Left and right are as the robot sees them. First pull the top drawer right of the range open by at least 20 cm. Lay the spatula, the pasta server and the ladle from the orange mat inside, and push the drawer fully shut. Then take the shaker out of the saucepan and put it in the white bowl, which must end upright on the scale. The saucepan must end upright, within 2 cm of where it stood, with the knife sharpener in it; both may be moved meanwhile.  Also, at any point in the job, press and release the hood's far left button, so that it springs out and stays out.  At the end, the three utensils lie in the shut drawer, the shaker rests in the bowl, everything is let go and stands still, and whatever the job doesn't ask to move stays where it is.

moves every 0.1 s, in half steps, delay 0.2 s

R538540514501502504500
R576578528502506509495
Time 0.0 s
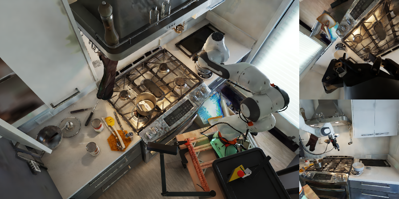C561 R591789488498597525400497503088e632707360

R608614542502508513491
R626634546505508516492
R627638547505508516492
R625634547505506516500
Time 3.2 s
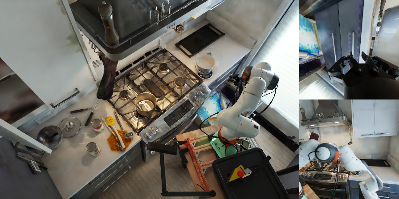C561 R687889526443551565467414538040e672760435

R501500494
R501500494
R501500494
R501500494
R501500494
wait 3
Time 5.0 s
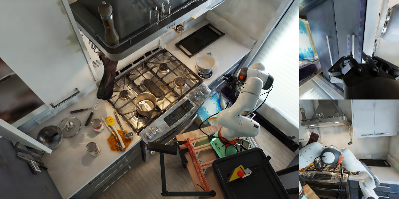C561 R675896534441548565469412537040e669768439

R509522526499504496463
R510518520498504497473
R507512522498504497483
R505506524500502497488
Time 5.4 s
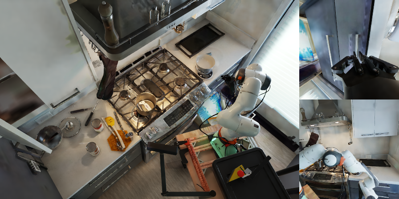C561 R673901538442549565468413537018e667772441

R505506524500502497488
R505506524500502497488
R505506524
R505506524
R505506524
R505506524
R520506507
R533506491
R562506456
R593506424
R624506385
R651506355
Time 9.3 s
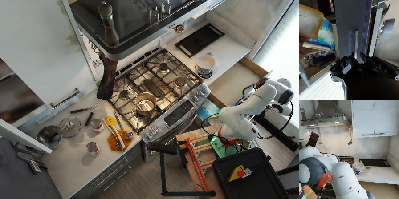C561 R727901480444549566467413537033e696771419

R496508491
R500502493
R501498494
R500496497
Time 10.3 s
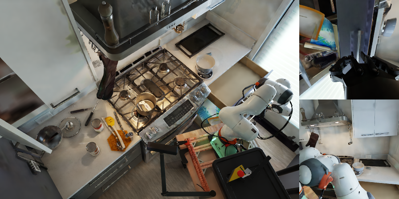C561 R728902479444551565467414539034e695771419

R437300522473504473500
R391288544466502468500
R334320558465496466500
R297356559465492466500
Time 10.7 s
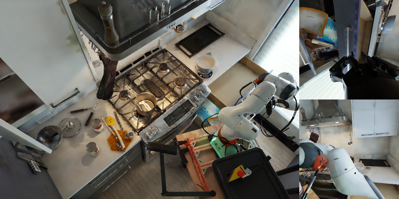C561 R734887478450560562461420545034e690757419

R278398553466488468500
R277426546467486469500
R287438541470486470500
R295442543470488470500
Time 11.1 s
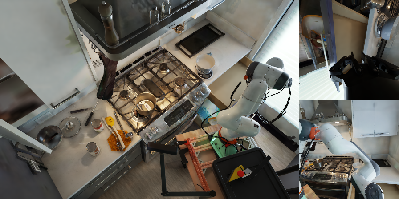C561 R707862495462580546444440557034e660729417

R300440536472488469500
R299440532471488467500
R297440519476484471500
R296440507481482477500
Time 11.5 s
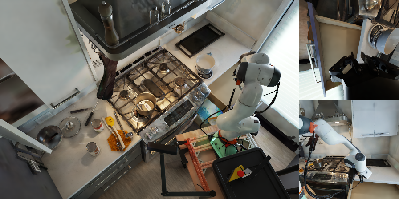C561 R675854505473592529431460561034e642719411

R297444489490478487500
R304446474495476494500
R308448456500474497500
R308450443502472499500
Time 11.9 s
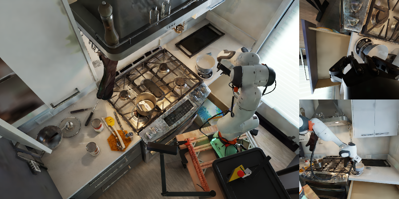C561 R642845510482597518421474556034e632715404

R307452432503472500500
R307452424503472500500
R308456416503470500500
R310458412503470500500
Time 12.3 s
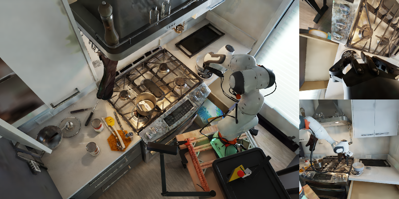C561 R610838505479596516414474544034e628712396

R315464406504470499500
R319468400504470499500
R324476394505470496500
R328480389505468496500
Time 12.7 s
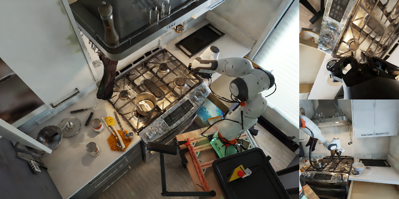C561 R578831494476596514409472530034e625710388

R333484382506468495500
R337488377508468494500
R342494371507468492500
R345498369507466492500
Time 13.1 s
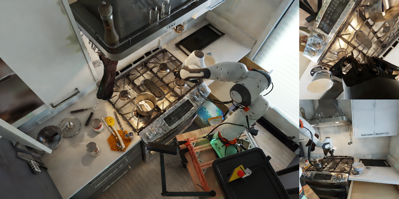C561 R552828480474596513405472516034e622709384

R347500367508466494500
R346502370508468494500
R342508371508468494500
R339514373507468492500
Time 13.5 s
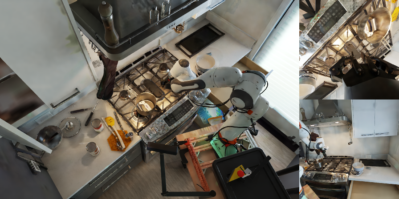C561 R523826456474596512403475495034e618709380

R334516374505468494500
R331520376505468494500
R331522376504468492500
R331526376504468489500
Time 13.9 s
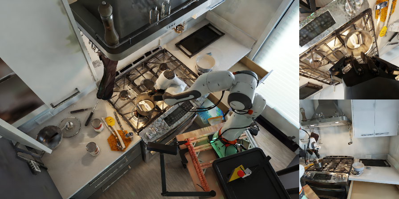C561 R502825437474596513405477480034e613710380

R335540376503470488500
R337552377503472488500
R343578380502482489500
R347598382500490490500
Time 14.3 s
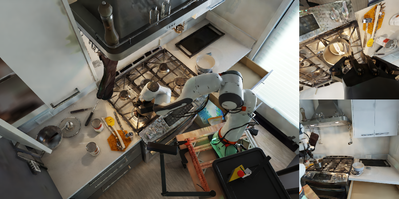C561 R474826412472595512410479461034e598717384

R354620387501498492500
R357634392501500492500
R399606435504502492500
R438570477504502492500
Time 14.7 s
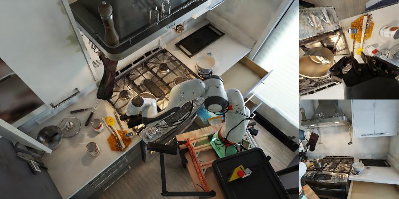C561 R453837390472596509413479455034e581729385

R471534514505504494500
R491510532505504494500
R500500530505502494500
R507504522506502491500
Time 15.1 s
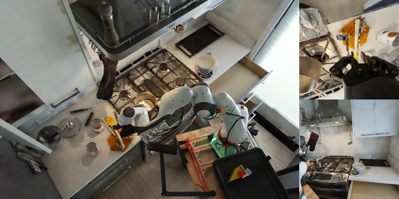C561 R442848382473596509413479455034e570740383

R507508512504500492500
R505510506
R503510500
R502508499
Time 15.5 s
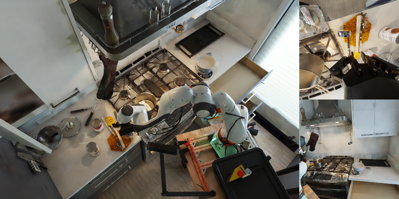C561 R443847385475596511412482456034e569741383

R500504497
hold
hold
hold
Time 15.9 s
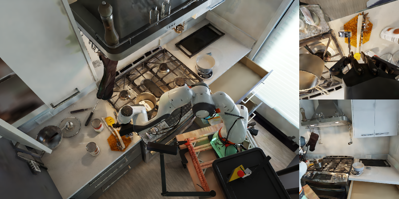C561 R443849385476597511412484456034e569742383

hold
hold
hold
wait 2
R501528512500498500500
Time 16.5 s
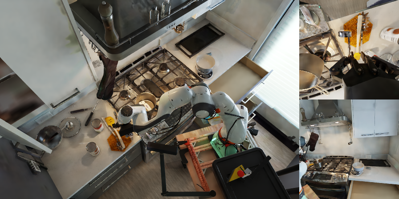C561 R443849385476596511412484455034e568742383

R502558523500496500500
R501586532498494501500
R496602535498492504500
R489602533496492505500
R485596531498492507500
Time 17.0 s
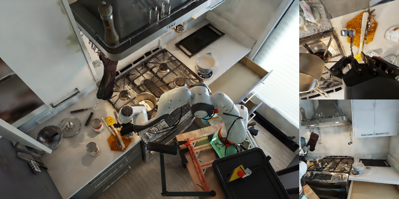C561 R444855388478597512413486454034e567744384

R479576523498496507500
R475562513496498508500
R472550506496498508500
R470546503496498508500
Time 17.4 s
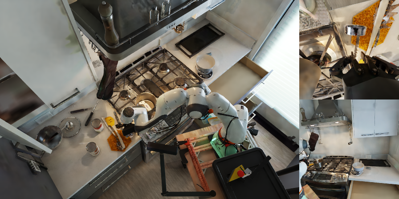C561 R445868393479597511414487451034e564751387

R471544504498498507500
R471542504498500507500
R472536503499500508500
R474530502499500508500
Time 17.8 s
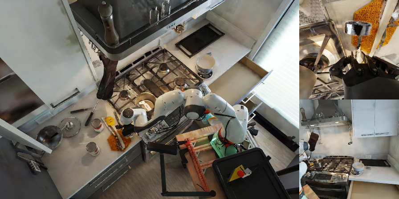C561 R443876394479597511414486451034e561757388

R477520499499500508500
R480512497498500507500
R483506498498500507466
R484504499498500507466
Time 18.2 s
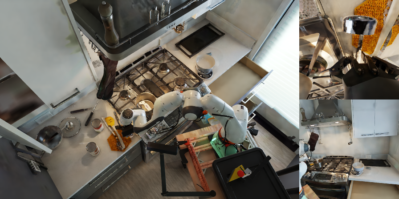C561 R442880394478597510414486451034e560761388

R486504498498500507469
R489504498499500506479
R492506499499500506484
R493506498498500504485
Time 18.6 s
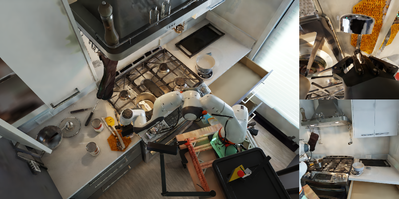C561 R441880394477597510414485451016e559761388

R496506498500500503485
R497506500
R499506498
R500506500
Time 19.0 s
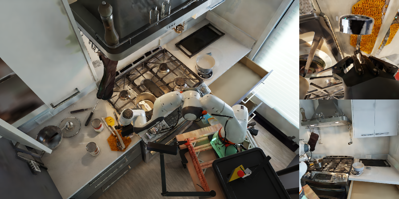C561 R440880394476597510415484451015e559762388

R500506500
R504484499
R507462500
R513436500
R518410501
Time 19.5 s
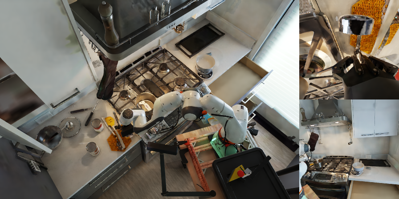C561 R440880394475596510415483450015e559761388

R528370501
R542340499
R558322497497502492490
R570312498497502490490
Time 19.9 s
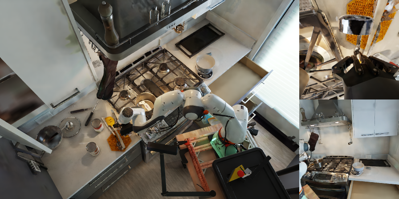C561 R437873395472595511416481450015e560759388

R587318510496500488490
R603328521496498488490
R618346542498498487490
R632362557498498487490
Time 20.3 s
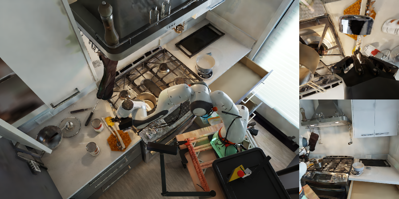C561 R439846397470595511415479451015e569743388

R614406540499498488490
R592444514497498490490
R569476489497498490490
R554492475494498489490
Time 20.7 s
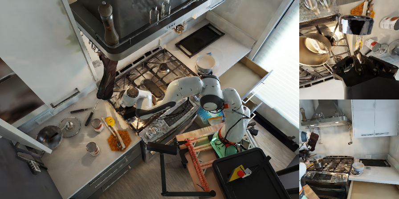C561 R448827407471595512415480451015e580731389

R544492475496498491490
R538488481496498491490
R534484489497500492490
R526482495
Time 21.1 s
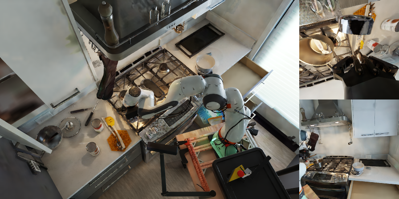C561 R451827406472595511415481451015e582729389

R516488501
R506496501
hold
R494506499
